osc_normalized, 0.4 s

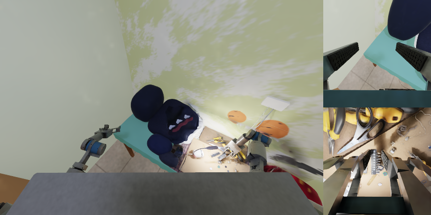R 402 -543 48, 1 1 -100, -89 -46 -1, 30. L 570 402 223, 75 1 -67, 1 -100 0, 93. Base. Camera 51 -1 1011, 69 0 -73, 0 -100 -1

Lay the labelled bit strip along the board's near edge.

[-0.015, -0.017, 0.012, -0.015, -0.002, 0.032, 0.68, 0.000, 0.000, 0.000, 0.000, 0.000, 0.000, -0.99, 0.000, 0.000, 0.000]
